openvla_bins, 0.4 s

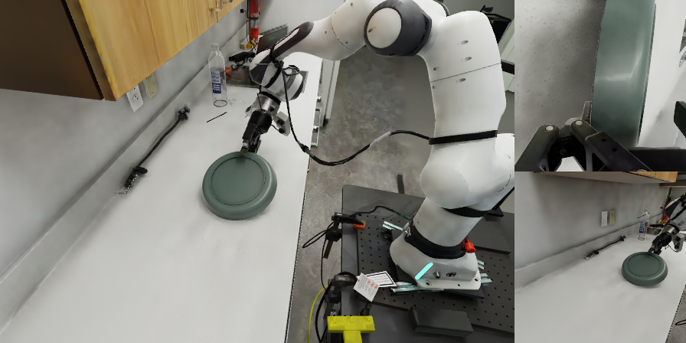R -42 -42 929, -36 91 -22, -14 -28 -95, 77. Camera 870, 0 -75 -66

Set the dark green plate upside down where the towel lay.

130 143 149 145 131 126 222
